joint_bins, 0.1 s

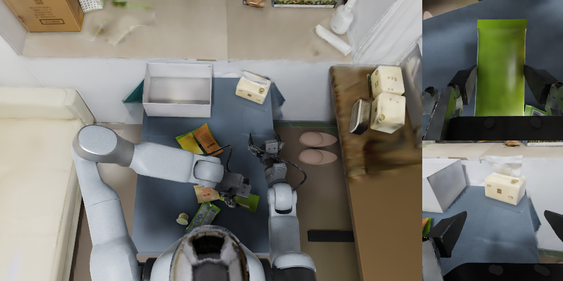R joints -76 81 33 116 7 -25 -9, 538 -218 130, 95 14 -27, 14 -99 0, 98. L joints -36 -73 88 -113 -71 32 14, 275 -131 89, -13 -45 -88, -96 29 -1, 62. Camera 38 8 1307, 36 -2 -93, 1 -100 2

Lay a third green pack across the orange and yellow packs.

128 128 128 128 128 128 128 255 126 127 130 128 126 126 128 53
